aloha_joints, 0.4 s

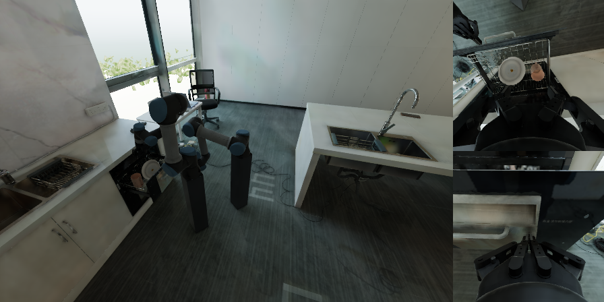R joints -140 -14 111 -241 -89 -1, 390 258 -270, 61 54 -58, 66 -75 0, 2. L joints -158 -93 140 -154 -88 -187, 328 538 7, 26 14 -96, -49 87 0, 84. Camera -1040 591 861, 69 -45 -57, -54 -84 0
[-2.753, -1.624, 2.444, -2.685, -1.538, -3.260, 0.99, -2.447, -0.249, 1.936, -4.215, -1.547, -0.020, 0.02]

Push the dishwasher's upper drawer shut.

[-2.753, -1.624, 2.444, -2.685, -1.538, -3.260, 1.00, -2.447, -0.258, 1.750, -4.026, -1.547, -0.020, 0.02]
